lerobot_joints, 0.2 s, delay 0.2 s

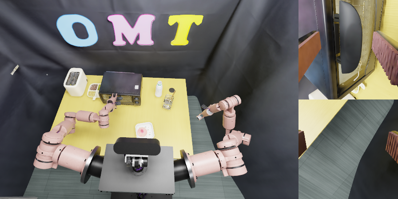R joints -73 54 122 -129 56 134 -17, 393 -435 212, 31 3 -95, 63 -76 18, 81. L joints -123 -76 164 -121 10 106 2, 493 227 206, 71 -2 -71, -71 2 -71, 57. Camera -145 -34 1276, 52 0 -85, 3 -100 2
{"right_j1.pos": -73.4, "right_j2.pos": 54.4, "right_j3.pos": 122.0, "right_j4.pos": -128.9, "right_j5.pos": 55.9, "right_j6.pos": 134.5, "right_j7.pos": -16.8, "right_grip.pos": 100, "left_j1.pos": -123.0, "left_j2.pos": -76.3, "left_j3.pos": 164.5, "left_j4.pos": -120.7, "left_j5.pos": 9.8, "left_j6.pos": 106.0, "left_j7.pos": 2.2, "left_grip.pos": 70}

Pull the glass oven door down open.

{"right_j1.pos": -73.4, "right_j2.pos": 54.4, "right_j3.pos": 122.0, "right_j4.pos": -128.9, "right_j5.pos": 55.9, "right_j6.pos": 134.5, "right_j7.pos": -16.8, "right_grip.pos": 100, "left_j1.pos": -117.5, "left_j2.pos": -77.4, "left_j3.pos": 159.0, "left_j4.pos": -116.6, "left_j5.pos": 13.5, "left_j6.pos": 100.4, "left_j7.pos": 7.5, "left_grip.pos": 58}
